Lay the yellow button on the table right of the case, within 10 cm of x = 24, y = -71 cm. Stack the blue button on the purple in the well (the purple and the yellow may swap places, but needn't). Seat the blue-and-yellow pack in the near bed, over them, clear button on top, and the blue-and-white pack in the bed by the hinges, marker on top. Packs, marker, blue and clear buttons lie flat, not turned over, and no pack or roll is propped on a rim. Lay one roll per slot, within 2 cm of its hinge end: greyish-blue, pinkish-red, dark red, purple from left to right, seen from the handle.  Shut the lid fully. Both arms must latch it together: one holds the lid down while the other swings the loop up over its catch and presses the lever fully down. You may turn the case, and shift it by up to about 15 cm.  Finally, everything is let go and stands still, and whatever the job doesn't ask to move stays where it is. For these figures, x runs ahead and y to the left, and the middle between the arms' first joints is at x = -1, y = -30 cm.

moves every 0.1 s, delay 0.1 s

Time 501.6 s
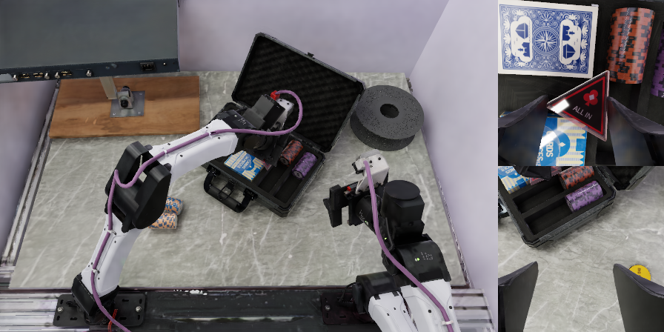C559 R553689347465544583592500539077 L515718392534581548585495448061

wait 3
L499486501503499499490
L500473501505499497490
L500461504507500496490
L499449507508500495490
L499444514509500495490
L500440520510501495490
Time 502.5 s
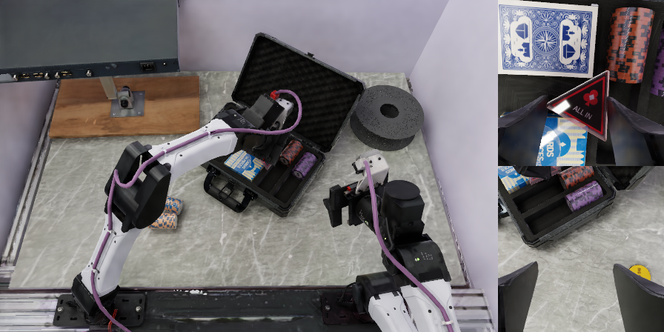C559 R553689347465544583592500539077 L514718392534581547585495447061

L502445532512501495490
L502458535512502496490
L502477526508503499490
L502494515505504501490
L504496509504504500490
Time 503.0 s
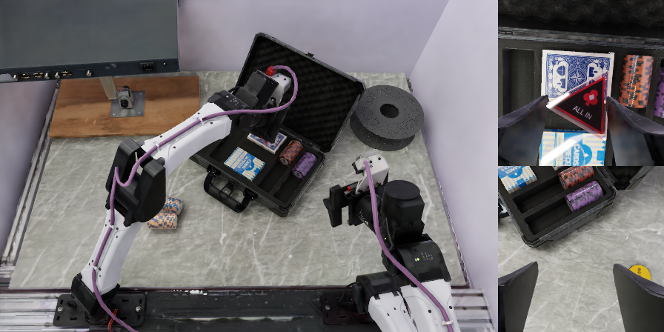C559 R553689347465544583592500539077 L513708404537575555585497447061

L507490507505504498490
L509485507506503497490
L510484508507503496490
L511484508506503495490
L511484508506503495490
